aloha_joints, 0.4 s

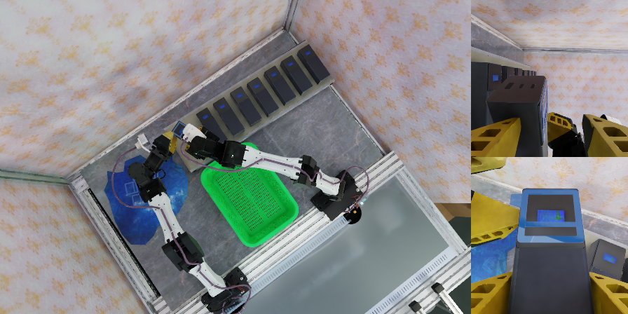R joints 36 129 128 -46 15 13, 509 1 202, 68 17 -71, 26 -97 2, 55. L joints -6 136 108 24 65 -88, 566 56 224, 26 -96 -4, 3 -3 100, 52. Camera 241 35 1424, 10 -9 -99, -66 -75 0
[-0.104, 2.376, 1.888, 0.425, 1.136, -1.532, 0.56, 0.622, 2.250, 2.238, -0.811, 0.263, 0.226, 0.59]

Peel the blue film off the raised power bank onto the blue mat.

[-0.100, 2.393, 1.900, 0.434, 1.144, -1.533, 0.56, 0.622, 2.253, 2.250, -0.817, 0.265, 0.228, 0.14]
